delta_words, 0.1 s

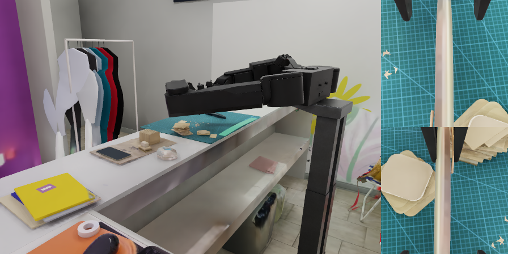R 98 332 1449, -46 71 -53, -75 1 66, 39. L 40 338 1386, 40 79 46, 75 0 -67, 12. Camera 441, 0 29 96, 100 0 0

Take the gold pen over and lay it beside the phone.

R right 8 up 4 away 6 tipaway 0 open 2 L left 7 up 6 near 8 tipaway 0 close 12
